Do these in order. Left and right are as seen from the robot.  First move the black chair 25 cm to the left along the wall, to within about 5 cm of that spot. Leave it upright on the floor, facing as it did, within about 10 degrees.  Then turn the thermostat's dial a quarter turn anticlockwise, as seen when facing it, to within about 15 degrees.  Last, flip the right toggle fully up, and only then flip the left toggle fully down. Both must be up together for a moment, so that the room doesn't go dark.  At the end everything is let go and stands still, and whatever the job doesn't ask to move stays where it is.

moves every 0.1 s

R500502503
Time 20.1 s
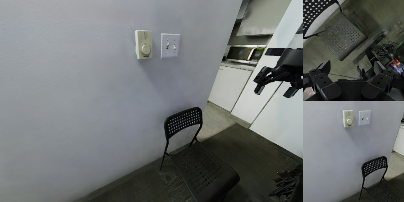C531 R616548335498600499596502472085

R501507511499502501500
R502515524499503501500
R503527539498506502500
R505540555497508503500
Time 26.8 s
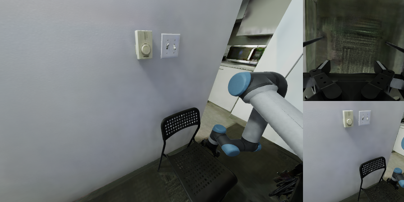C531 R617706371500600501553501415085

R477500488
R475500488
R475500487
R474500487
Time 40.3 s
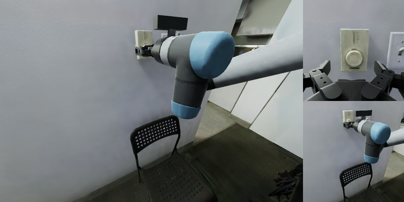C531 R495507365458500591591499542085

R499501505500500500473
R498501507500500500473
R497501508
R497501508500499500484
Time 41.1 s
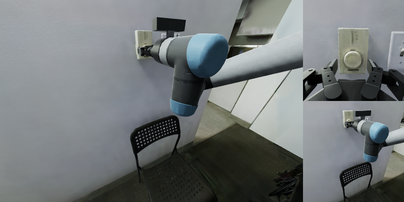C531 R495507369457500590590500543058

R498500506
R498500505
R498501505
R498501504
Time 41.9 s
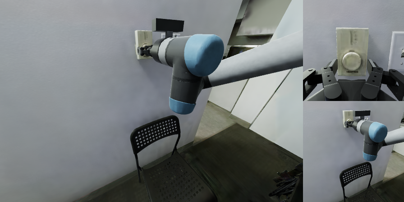C531 R494507371457499590590500543058

R497501504
R497501504
R497500504
R498500504
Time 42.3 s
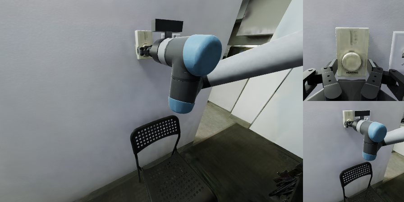C531 R494507372457499590590500543058

R498500503
R499501502
hold
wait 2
R499501500500500499492
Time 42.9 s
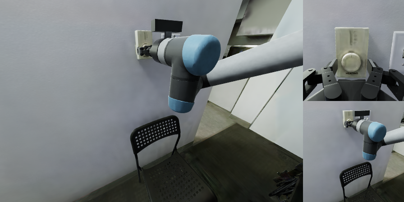C531 R494507372457500590590500543058

R499500500500500499492
R499500501500500499486
R499500502500500498486
R499500502501500498492
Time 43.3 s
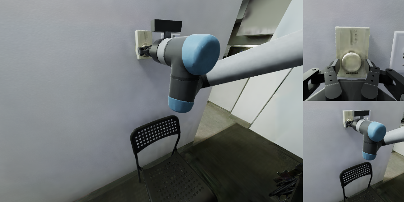C531 R493507373457500590590499543048

R499500502501500498494
R499500501501500498489
R500499501501500498491
R500499500502500496491
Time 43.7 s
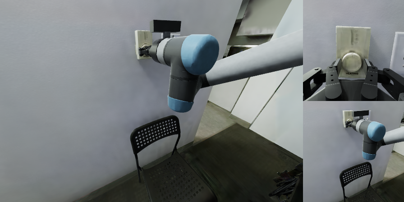C531 R493507373457500590590497543041

R500499501503500494491
R501499501509501481500
R501499501515501469500
R501499501523501451500
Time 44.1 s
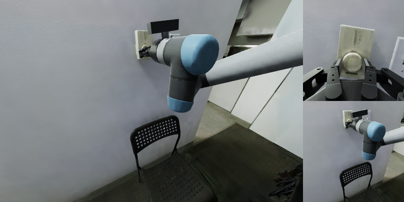C531 R493507373457500590589482542039

R501499500530500436490
R501499500535500425490
R502499499538500419490
R502499499537500420490
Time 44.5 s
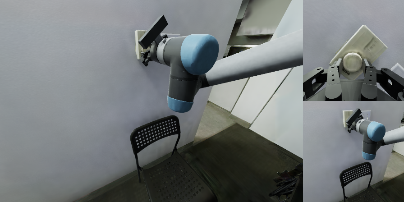C531 R493507373457500590562428530039

R502499498536500422490
R502500498531500433490
R501500499526500444490
R501500499518500462490
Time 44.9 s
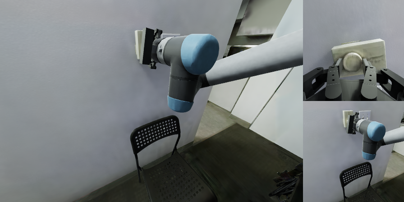C531 R493507373457500590512401506039

R501500500511500476490
R500500501507500486540
R500500501504500493540
R500500501502500496540
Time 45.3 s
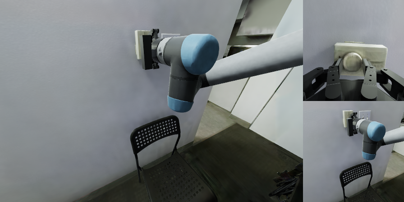C531 R493507373457500590496400498042

R500500501501500498540
R500500500500500499539
R501500500500500500524
R500500500500500500510
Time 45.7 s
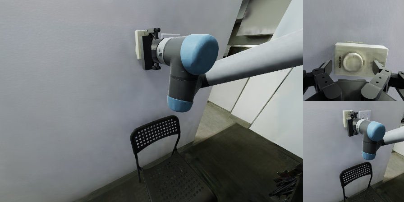C531 R493507373457500590495400498081

R500500500500500500506
hold
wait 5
R512498508
R544494527499500502500
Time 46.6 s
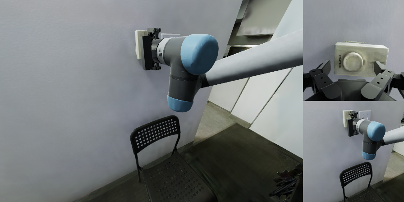C531 R494507374457500590495400498085

R586489545499500503500
R623487553498500505500
R608488543499500504500
R613491534499500504500
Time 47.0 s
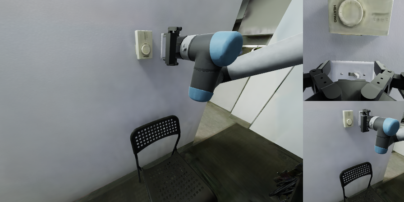C531 R516505386457501590497400499085

R593494521499500503500
R567496512
R543497506
R524497502
